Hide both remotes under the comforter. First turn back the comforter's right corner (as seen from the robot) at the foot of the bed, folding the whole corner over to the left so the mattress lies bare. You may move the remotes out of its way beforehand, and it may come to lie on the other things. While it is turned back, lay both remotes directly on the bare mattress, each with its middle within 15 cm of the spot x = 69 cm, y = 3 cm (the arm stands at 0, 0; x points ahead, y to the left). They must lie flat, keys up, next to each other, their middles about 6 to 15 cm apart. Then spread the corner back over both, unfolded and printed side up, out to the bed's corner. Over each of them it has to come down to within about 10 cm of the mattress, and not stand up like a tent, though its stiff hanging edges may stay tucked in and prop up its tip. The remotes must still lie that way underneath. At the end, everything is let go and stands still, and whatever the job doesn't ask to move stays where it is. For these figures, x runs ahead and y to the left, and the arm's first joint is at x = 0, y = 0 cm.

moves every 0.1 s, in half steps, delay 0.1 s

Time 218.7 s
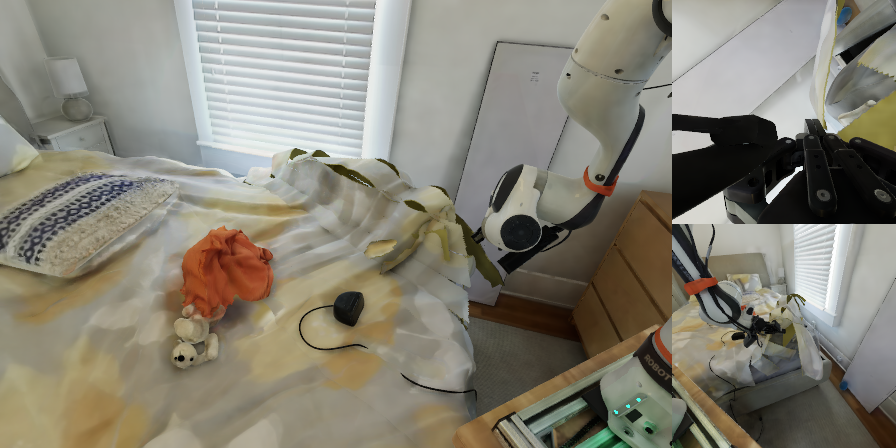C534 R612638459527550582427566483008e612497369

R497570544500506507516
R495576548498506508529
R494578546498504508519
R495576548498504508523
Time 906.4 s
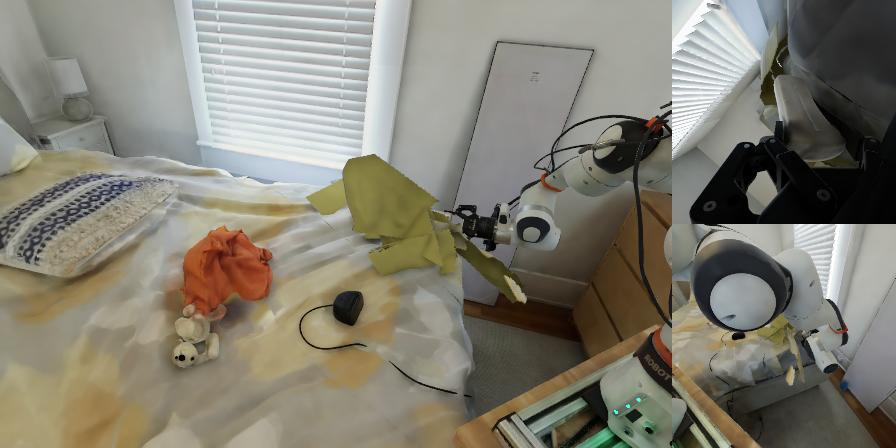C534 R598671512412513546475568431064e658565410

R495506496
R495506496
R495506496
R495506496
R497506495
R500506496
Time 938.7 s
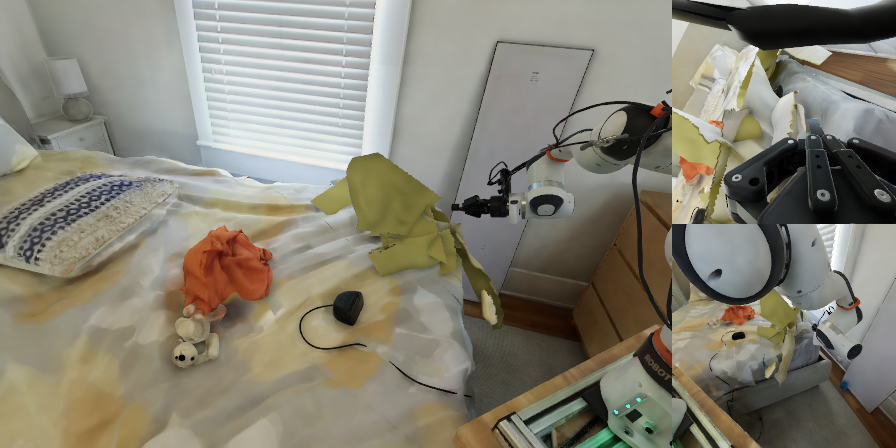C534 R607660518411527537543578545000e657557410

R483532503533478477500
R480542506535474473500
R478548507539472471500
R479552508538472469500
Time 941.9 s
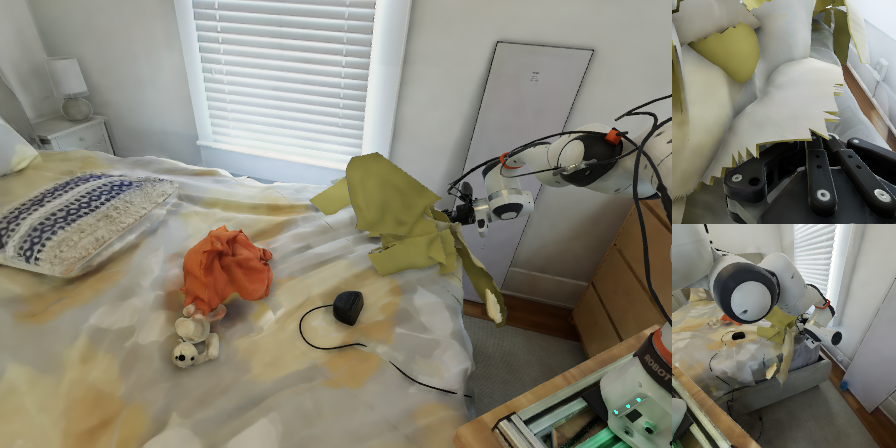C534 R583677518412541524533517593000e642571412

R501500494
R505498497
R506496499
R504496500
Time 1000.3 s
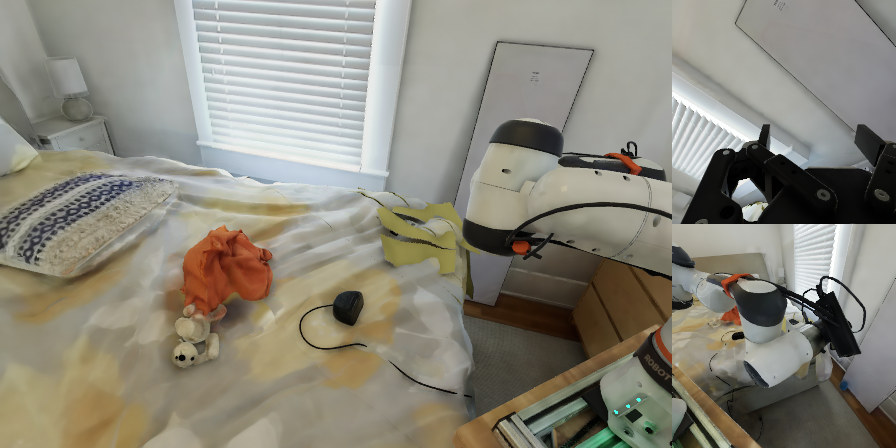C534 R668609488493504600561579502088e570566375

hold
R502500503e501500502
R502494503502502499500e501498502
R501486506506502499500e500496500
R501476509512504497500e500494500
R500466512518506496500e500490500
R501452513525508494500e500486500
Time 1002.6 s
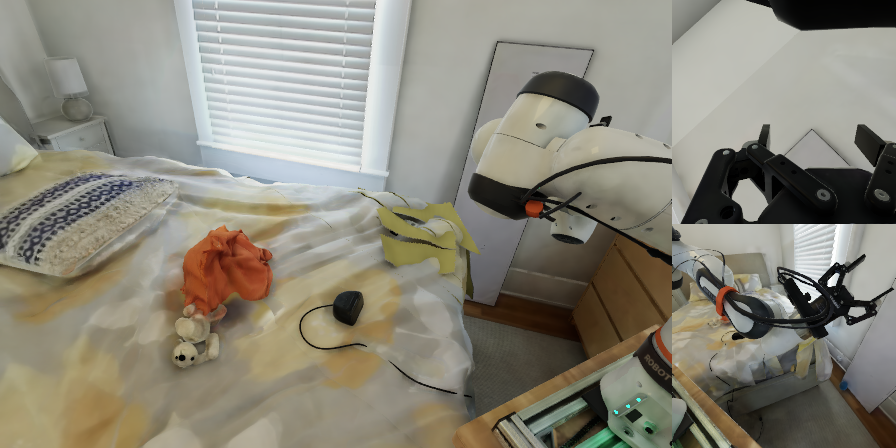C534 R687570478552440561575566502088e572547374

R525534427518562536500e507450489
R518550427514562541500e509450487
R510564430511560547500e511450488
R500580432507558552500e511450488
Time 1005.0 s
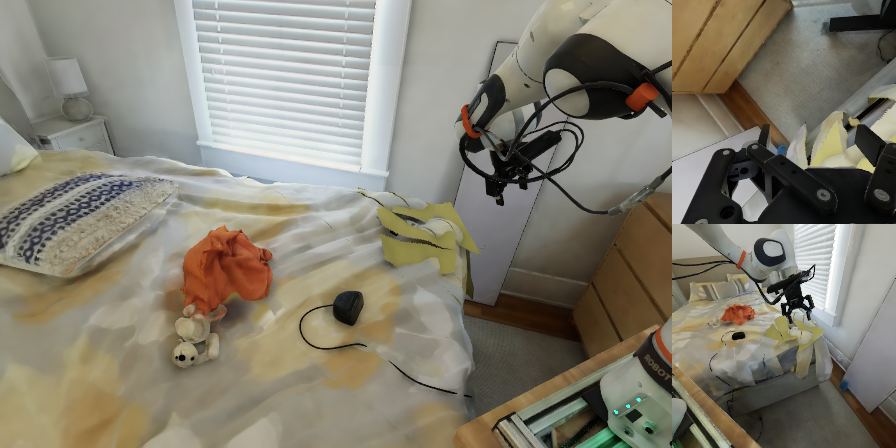C534 R628624470537593496417531453088e589510366

R372500533511490545500e505490492
R379498529512492542500e503492493
R387498526512492538500e500494493
R398498521511494533500e499498494
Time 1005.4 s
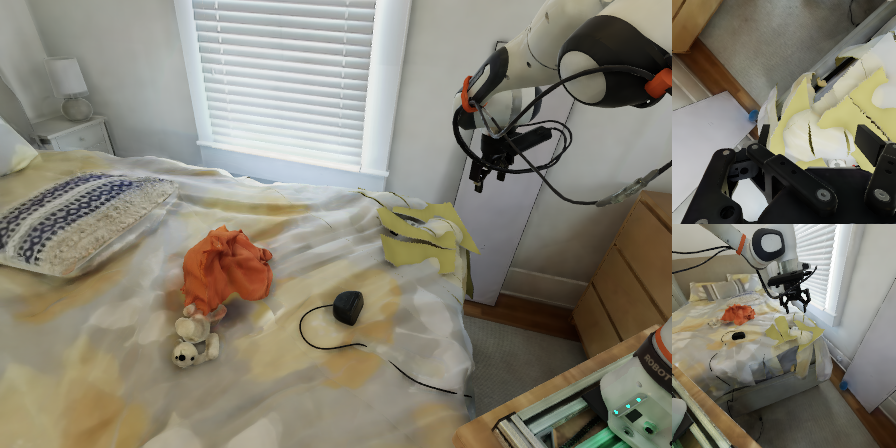C534 R613619478514599505416514448088e592506365

R406500516510494527500e497500495
R416504513508496524500e494502494
R424510507507498519500e491504496
R436514503504500514500e488508496
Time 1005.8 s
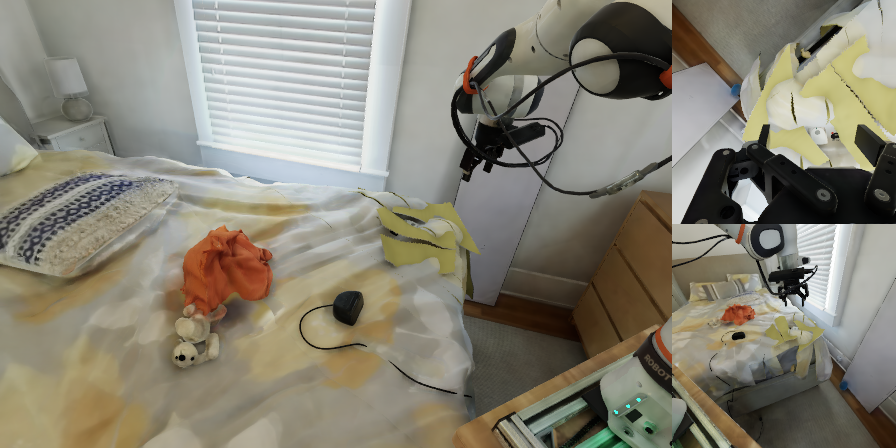C534 R604614482499599511417506445088e595504365

R447522495501500509500e485510498
R456528490e483512499
R460532489
R464534487
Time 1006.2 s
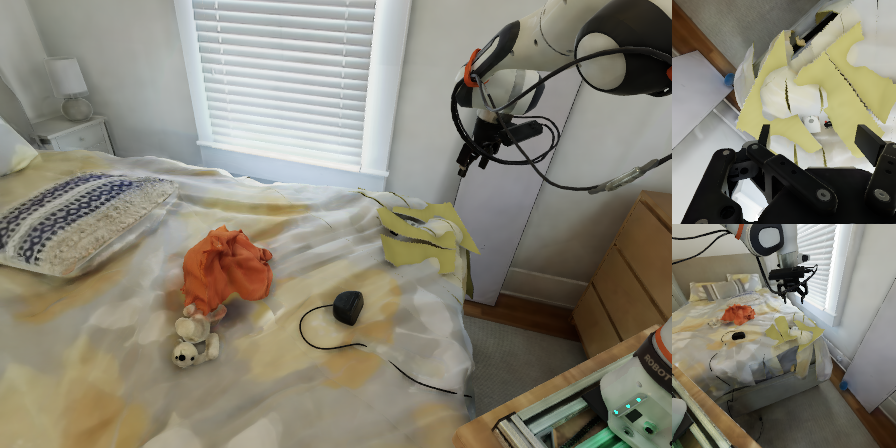C534 R601612484495599514418504443088e596503364

R464534487
R465534489
R472530489
R487524494
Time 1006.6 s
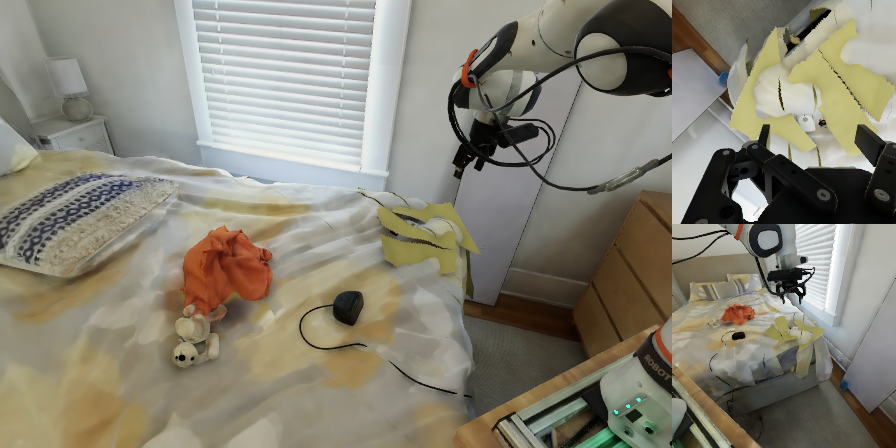C534 R597614483493599513418501443088e595504364

R499516498501506497500
R506510501501506497500
R506504501
hold
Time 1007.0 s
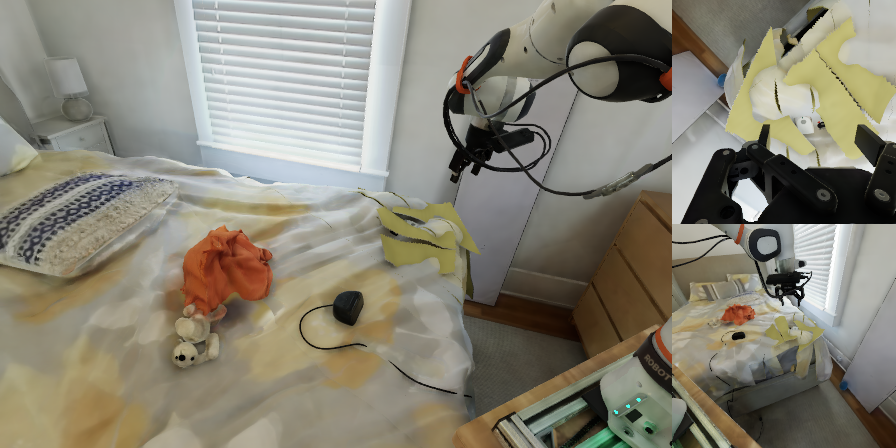C534 R596617482494599512417502444088e593505365

R502496499
R500494500
R500494500
R499496498
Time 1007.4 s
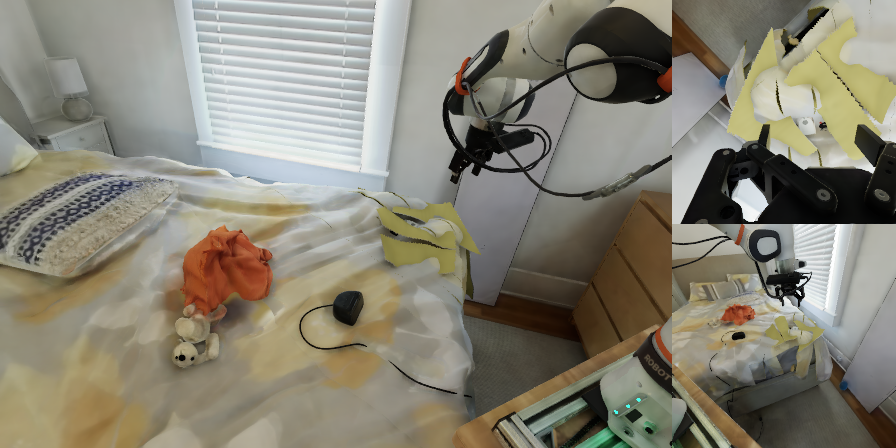C534 R596617483494599513416502445088e593506365

hold
hold
hold
hold
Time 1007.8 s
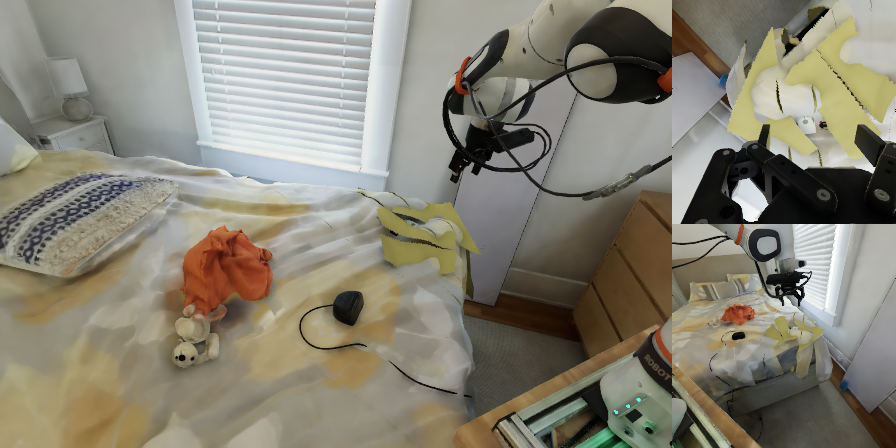C534 R596617483494599513416502445088e593505365

hold
hold
hold
hold
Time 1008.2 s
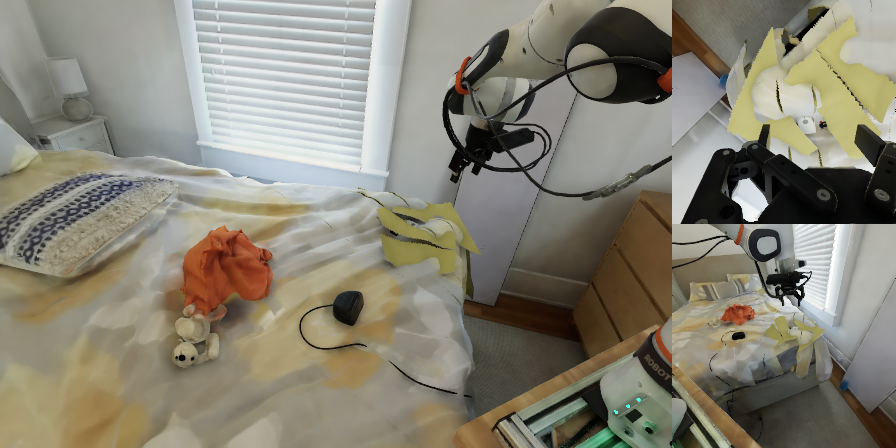C534 R596617483494599513416502445088e593505365

hold
hold
hold
hold
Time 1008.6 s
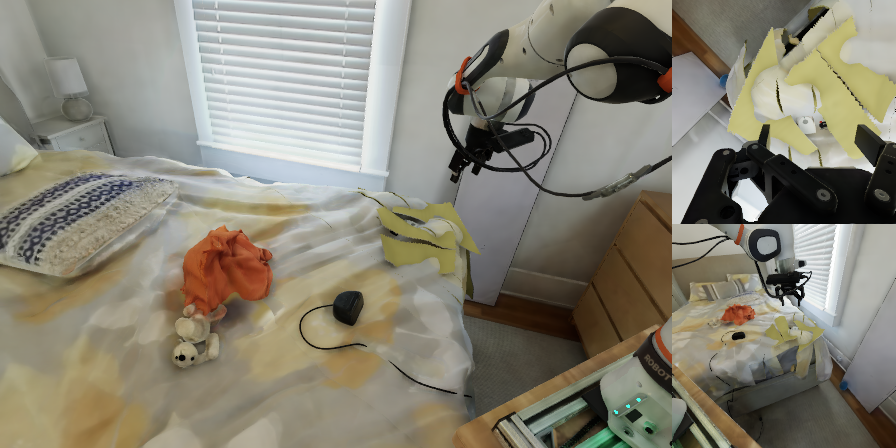C534 R596617483494599513416502445088e593505365

done
